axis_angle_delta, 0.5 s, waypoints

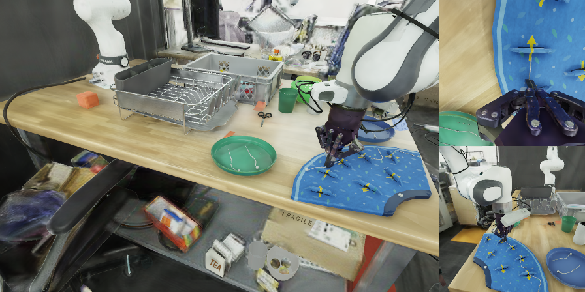R 517 25 32, -1 2 -100, -100 -5 1, 1. Camera 179 524 414, 75 -38 -54, -44 -90 2

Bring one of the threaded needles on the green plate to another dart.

position: 0.0 0.3 -0.7; rotation: -0.21 -0.74 -0.64 0.8; gripper: 0.0
